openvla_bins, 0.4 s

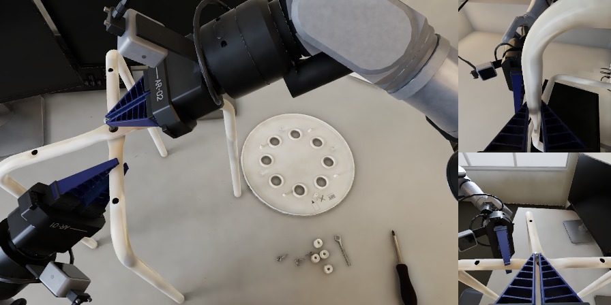R -151 -45 427, -90 33 28, -19 -88 44, 8. L -148 21 438, 80 -60 -8, 36 37 86, 18. Camera 838, 0 -46 -89

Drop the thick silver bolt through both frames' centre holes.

127 127 132 128 128 128 0 128 128 128 128 128 128 0
